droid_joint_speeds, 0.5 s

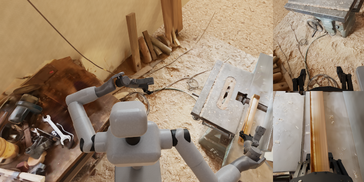R joints -65 31 70 -80 48 25 31, 73 -792 43, 62 -47 -63, -57 -82 5, 39. L joints -82 28 74 -106 -54 49 -25, 394 -135 228, 19 -75 -63, -95 1 -30, 72. Camera -184 -20 1183, 50 -1 -87, -5 -100 -2

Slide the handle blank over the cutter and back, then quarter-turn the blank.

[-0.04, -0.15, -0.11, -0.40, -0.35, -0.08, -0.52, 1.00, 0.00, 0.00, 0.00, 0.00, 0.00, 0.00, 0.00, 0.00]
